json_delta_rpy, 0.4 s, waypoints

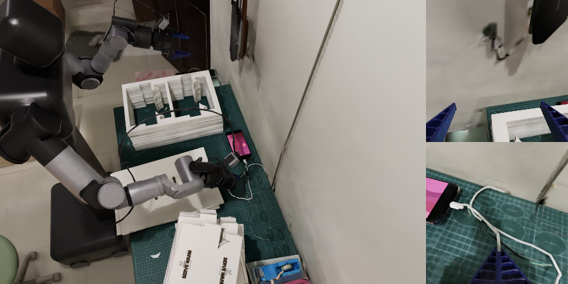R 610 -322 59, 75 16 -64, 31 -94 14, 2. L 537 212 310, 95 -16 -27, -16 -99 1, 103. Camera 366 -827 1201, 14 52 -84, 96 -26 0

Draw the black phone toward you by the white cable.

{"right": {"position": {"x": -56.9, "y": -12.9, "z": 10.0}, "rotation": {"roll": -0.1, "pitch": 3.0, "yaw": -1.2}, "grip": 0.00}}
